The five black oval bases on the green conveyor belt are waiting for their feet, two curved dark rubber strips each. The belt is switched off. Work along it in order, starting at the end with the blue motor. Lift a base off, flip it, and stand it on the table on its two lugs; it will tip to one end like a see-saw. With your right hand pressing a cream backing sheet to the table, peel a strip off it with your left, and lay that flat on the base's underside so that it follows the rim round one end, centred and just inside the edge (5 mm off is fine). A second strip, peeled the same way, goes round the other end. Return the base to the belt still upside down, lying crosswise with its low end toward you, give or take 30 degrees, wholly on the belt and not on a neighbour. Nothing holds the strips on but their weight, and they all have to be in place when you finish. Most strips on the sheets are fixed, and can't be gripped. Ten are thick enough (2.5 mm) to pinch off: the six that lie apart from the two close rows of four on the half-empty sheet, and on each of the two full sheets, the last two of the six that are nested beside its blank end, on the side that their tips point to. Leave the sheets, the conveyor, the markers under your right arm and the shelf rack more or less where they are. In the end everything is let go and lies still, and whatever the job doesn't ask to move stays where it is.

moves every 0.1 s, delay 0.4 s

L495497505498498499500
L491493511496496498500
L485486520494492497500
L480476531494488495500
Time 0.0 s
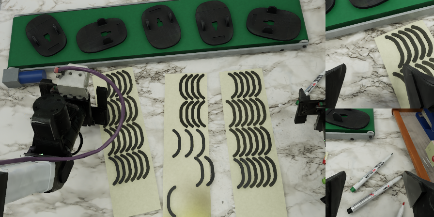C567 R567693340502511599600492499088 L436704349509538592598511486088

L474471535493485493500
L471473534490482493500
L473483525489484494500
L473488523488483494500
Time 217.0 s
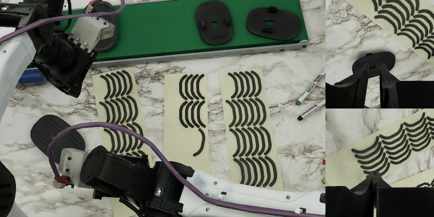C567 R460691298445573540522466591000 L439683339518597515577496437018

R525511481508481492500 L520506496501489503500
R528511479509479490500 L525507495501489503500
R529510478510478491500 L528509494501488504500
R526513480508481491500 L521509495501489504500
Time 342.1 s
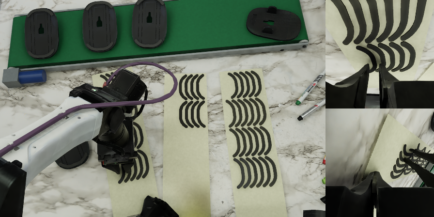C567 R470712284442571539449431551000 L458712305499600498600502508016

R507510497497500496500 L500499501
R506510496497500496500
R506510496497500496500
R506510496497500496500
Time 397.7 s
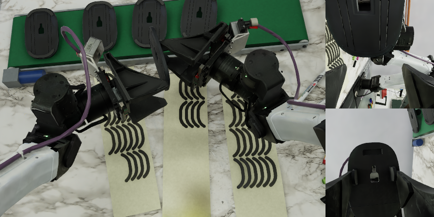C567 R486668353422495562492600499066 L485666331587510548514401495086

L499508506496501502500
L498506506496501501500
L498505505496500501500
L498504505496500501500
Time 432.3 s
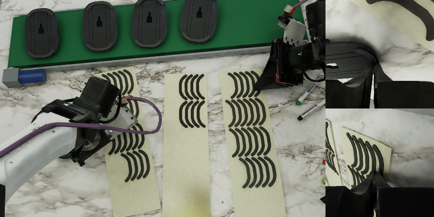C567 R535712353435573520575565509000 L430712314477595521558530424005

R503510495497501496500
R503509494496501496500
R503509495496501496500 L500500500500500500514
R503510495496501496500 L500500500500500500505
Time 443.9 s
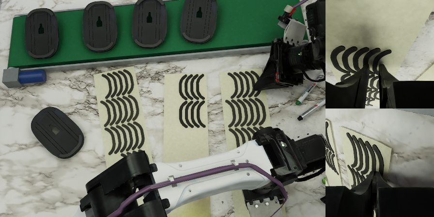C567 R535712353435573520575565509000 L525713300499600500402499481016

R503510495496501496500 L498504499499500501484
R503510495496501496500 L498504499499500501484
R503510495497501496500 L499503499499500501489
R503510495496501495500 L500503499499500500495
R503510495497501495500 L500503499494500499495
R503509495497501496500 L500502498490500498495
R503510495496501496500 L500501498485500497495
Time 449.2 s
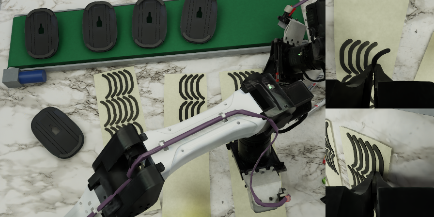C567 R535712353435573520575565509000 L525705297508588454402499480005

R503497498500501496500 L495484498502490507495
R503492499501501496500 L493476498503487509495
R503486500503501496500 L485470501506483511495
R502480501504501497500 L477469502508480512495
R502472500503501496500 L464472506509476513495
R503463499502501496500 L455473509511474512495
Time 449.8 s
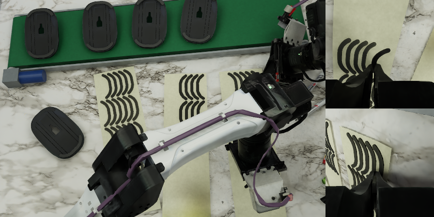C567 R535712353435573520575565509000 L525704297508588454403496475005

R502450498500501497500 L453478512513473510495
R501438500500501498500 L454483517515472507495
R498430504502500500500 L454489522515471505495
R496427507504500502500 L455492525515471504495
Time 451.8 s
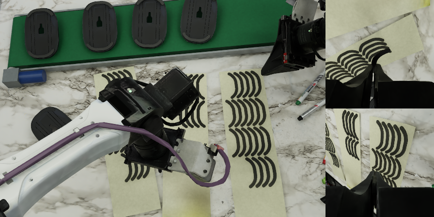C567 R536691352439577519579561507000 L474691302514598490472494404005

R501507500 L464497522508480506495
R501506500 L461497522508479506495
R500505500 L454498525509474507495
R500502500 L449497526509472508495
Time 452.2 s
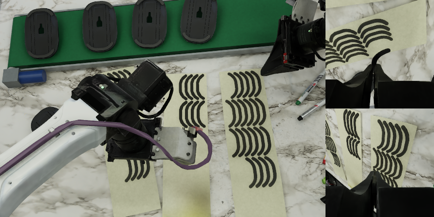C567 R536690352438576519578562507000 L464690306513599496491497400005

L451496527509472509495
L452496528509472510495
L452496528509472511495
L452496529509472511495
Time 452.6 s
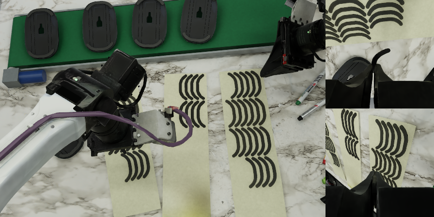C567 R536692352438577517578562506000 L454690310510600502513500401005

L452496531510472511495
L452495533510472511495
L452495535511472512495
L452495536511472512495
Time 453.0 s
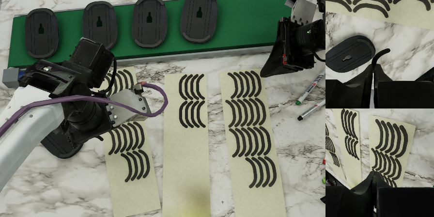C567 R536692352438577517578562506000 L441689315502600507539506408005

L451498535512473511495
L453500534512475511495
L463500530511481510495
L470505528509486509495
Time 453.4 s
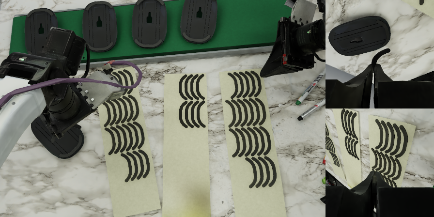C567 R536692352438577517578562506000 L429689320493599511561513422005

L476509526508490507495
L477511525507492507495
L477512522507493507495
L481511518505494507495
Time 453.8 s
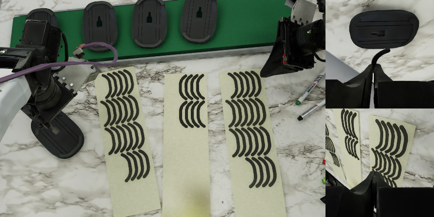C567 R536692352438577517578562506000 L419690325485598514575521438005

L483512514504495506495
L484512512503496506495
L484513511502497506495
L485513510502497506495
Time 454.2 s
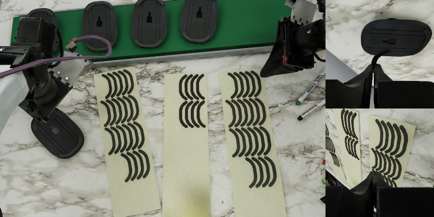C567 R536692352438577517578562506000 L416693329483597518579524443005

L485513511502497506495
L485512510502498506495
L485509510501498506495
L486506509501498506495
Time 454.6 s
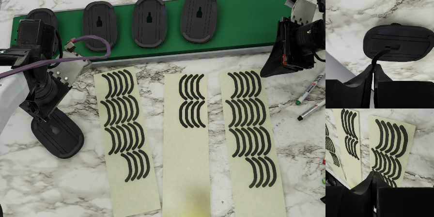C567 R536692352438577517578562506000 L415695331483597519579525445005

L486504508501498506495
L487503508501498506495
L487503508502498506495
L488502508502499505495
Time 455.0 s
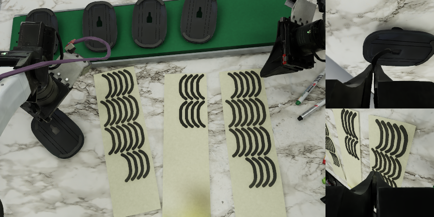C567 R536692352438577517578562506000 L414698331483597519580525445005

L491500506502499504495
L495499504
L498499502
hold
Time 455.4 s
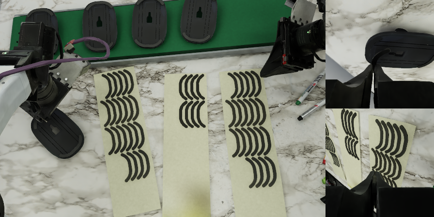C567 R536692352438577517578562506000 L413699332480596519580527446005

hold
hold
hold
hold
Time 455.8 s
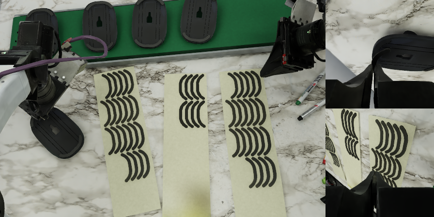C567 R536692352438577517578562506000 L411699333477595520580530448005

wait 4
L502503500
L501505501
L501508501
L501509502
L500510502
L500511501
L499510499
L499510498
L499508498
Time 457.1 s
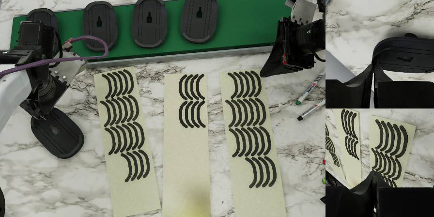C567 R536692352438577518578562506000 L411700334477595520579531447005

L499507498
L500506498
L500505497
L500505497
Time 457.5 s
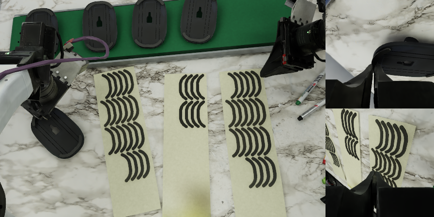C567 R536692352438577517578562506000 L411701335477595521579531447005

L500505497
L500503498
hold
hold
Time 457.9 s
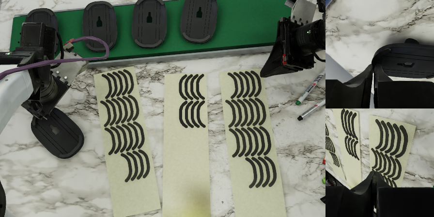C567 R536692352438577517578562506000 L410702335477595521579531447005

hold
hold
R491500497502499500540 L500500500500500499514
R481500494505498500540 L500500499500500499505
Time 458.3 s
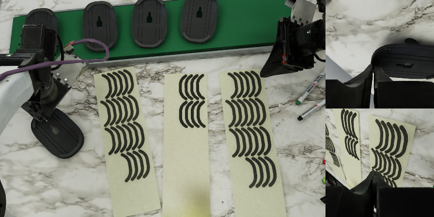C567 R536692352438577517578562506000 L410703334477595520579530447005

R467499489508497499540 L500499500
R458491489512496500540 L500499500500500500495
R468484497512498500540
R468482502514499501533
R469485503514500501511 L501498500
R466490498513500500505 L501497500501500500500
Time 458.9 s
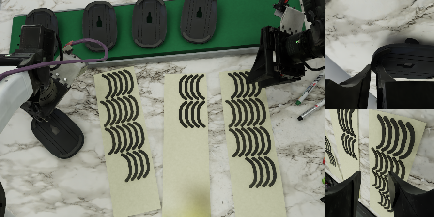C567 R530696347439578515579561509048 L410703334477595520580530448010

R458489494514498500500 L501496501
R455486495516498500500 L501494501502500500500
R455485497517499500500 L501493501
R470485503514501501500 L500493501
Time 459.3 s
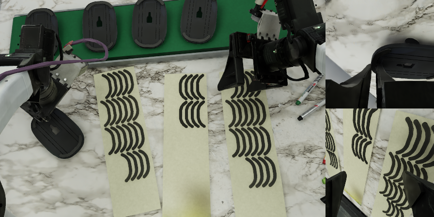C567 R519695344439576520579558520087 L410703334477595520580530448010

R470485505513501501500 L501490502504500500500
R469486504514501501500 L501487502505500500500
R462487500515500501500 L501485503506500500500
R468487499512500501500 L501485502505500500500
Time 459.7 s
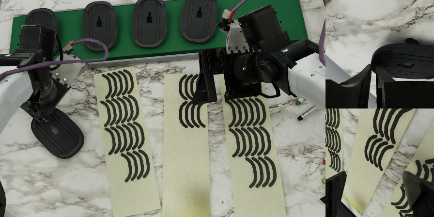C567 R505695339439576523578554532087 L410703334477595520580530448010

R466486498512500501500 L501483502504500500500
R466486502513501501500 L501482501
R461486501515501501500 L501478501
R467487503513501502500 L501478501
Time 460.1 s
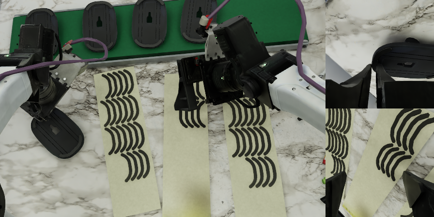C567 R495695336439574528578549540087 L410702335477595521580531448010

R463488502513500501500 L500473504503501499500
R463489505513501501500 L500470504502501499500
R456490505514501500500 L499466504501502498500
R463490507512501501500 L499471502
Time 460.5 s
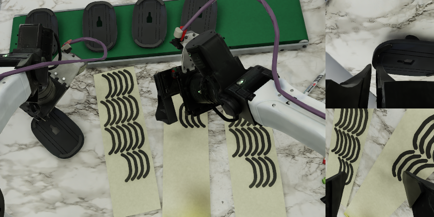C567 R485694332439573532577543548087 L410701334477595521580531448010

R460490505512501501500 L498472501499502497500
R461490506513501501500 L498472501498503496500
R454489506515500501500 L497468504498503495500
R462490507513500501500 L498475503498503496500
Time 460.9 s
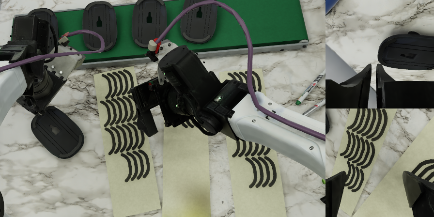C567 R475693328439571537575536555087 L410695336479595522579530447010

R460490503513499501500 L498483503496505495500
R460489505514500500500 L498488503494507492500
R453488504516500500500 L496487508494508490500
R462490504513500500500 L497488507496506492500
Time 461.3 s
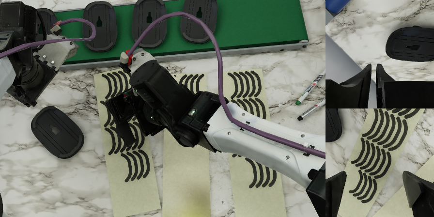C567 R464693325439569540574530560087 L409687338482596523579528446010

R463493501513500500500 L498489507497507491500
R463494502513500499500 L500491506496509490500
R455492503515500499500 L498490510496510489500
R465493504512501499500 L499492507497507491500
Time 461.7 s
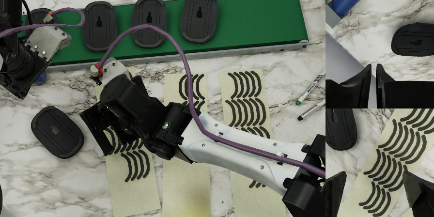C567 R453693323439566545572522566087 L407684341489597521579522442010

R466498498512500498500 L501492506497508491500
R469503498511500496500 L503492504497508490500
R466503502512501497500 L501491507498508490500
R474504502510501497500 L501493505499506491500
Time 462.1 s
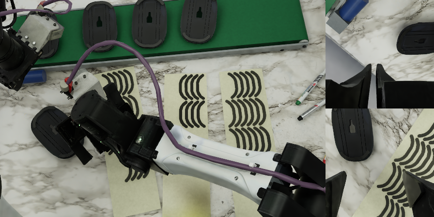C567 R441692321438561549570514570087 L405681344497598520576515437010

R484511502507502497500 L502494502498506492500
R491513505506502497500 L504494502498506492500
R491512509505503499500 L503493504499505492500
R491511508505503500500 L503494503499504493500
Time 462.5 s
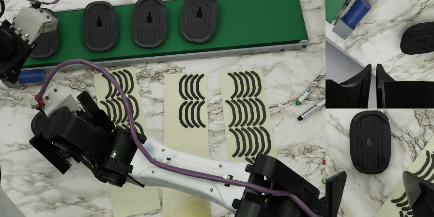C567 R430693318437558553568506573087 L404680347505598519573509433010

R490506507505502501500 L503495500498503494500
R490501507504502503500 L504495500498503495500
R490498507504502504500 L504495500499503495500
R490498509504503505500 L504496500499503495500
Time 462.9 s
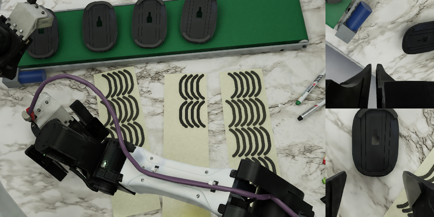C567 R428699316440559554567501574087 L403679349511598518571505430010

R491501509504503505500 L503495501499503494500
R492505508503502504500 L503495502499503494500
R494506507503502503500 L503496501499502495500
R495507506502502502500 L504497498499502496500
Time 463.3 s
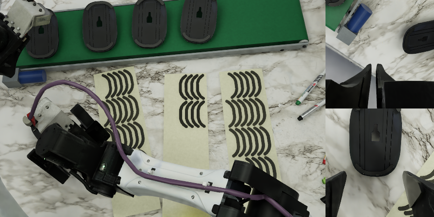C567 R428702316441560554567499574087 L403678350514598517569503428010

R496507505502502501500 L505497497499501496500
R497507505 L505496498499501497500
R497507505 L505496498499501497500
R497505505502502501500 L504497498
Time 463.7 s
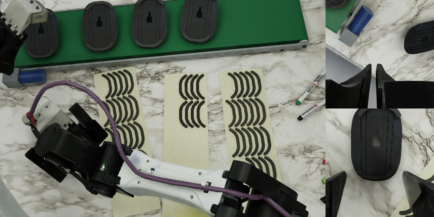C567 R427701317439557555567500574087 L402678351516597517568502427010

R497504505 L503499499
R498500504
R498496503
R498493502
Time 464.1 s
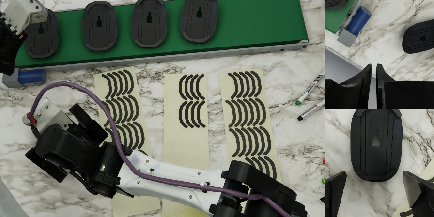C567 R427703317440557555567499574087 L403677351518597517567500426010

R498494501
R499495501
R499496500
R499496500
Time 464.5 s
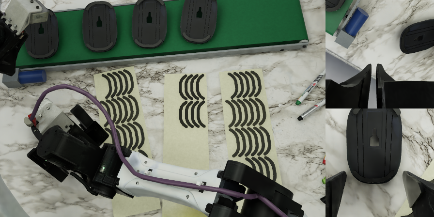C567 R426705318441557557568499573087 L404677350520597515567498426010

R499496500
R499496500
R499496500
R501500498
R504504496500501501500
R505508494
R508513492500501501500
R507512493
R505507496
R501499500500502504500
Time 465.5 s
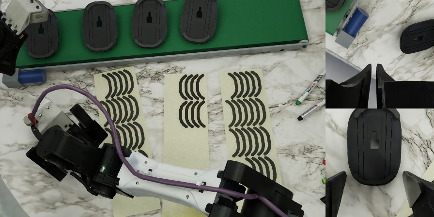C567 R426704318440555558569499573087 L404677350520597516567498426010

R501499503500502504500
R502502505
R502505506
R502507507
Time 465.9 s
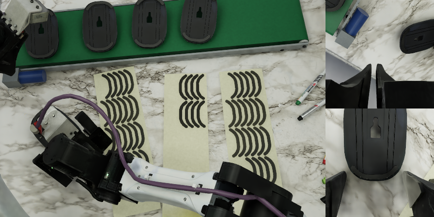C567 R427709316440556557568498573087 L404677350520597516567498426010

R500507508
R498507507
R498508507
R502511505498501498500
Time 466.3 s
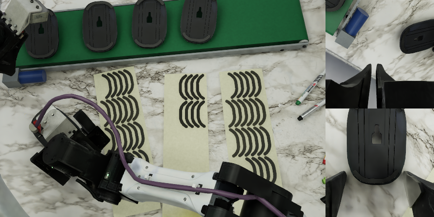C567 R426708317439553558569499573087 L404677350520597516567498426010

R504513504498501497500
R506514504497501497500
R506514504497501497500
R506514504497501497500
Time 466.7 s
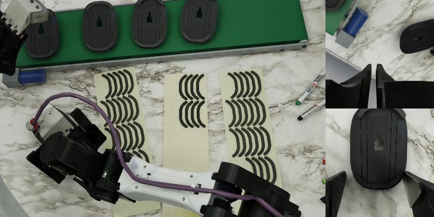C567 R424706318438552559569500573087 L404677350520597516567498426010

R506513503497501497500
R505510502498501497500
R504508501
R503507499
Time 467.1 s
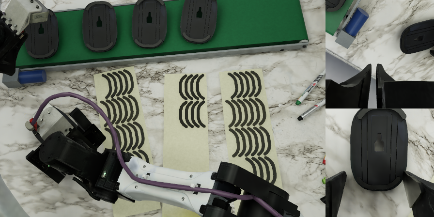C567 R424707318438552559569500573087 L404677350520597516567498426010

R501504499
R499498499
R499498498
R499498499
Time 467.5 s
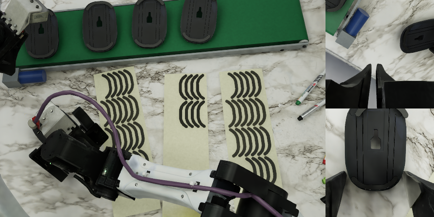C567 R425709319440554559569499572087 L404677350519597516567499426010

R499498499
R499498499
R499498499
R499498499
R499498499
R499498499
hold
R499498499500499501494
R500498500500499501494
R500498500500500501489
R500498500500500501489
R500498501501500501489
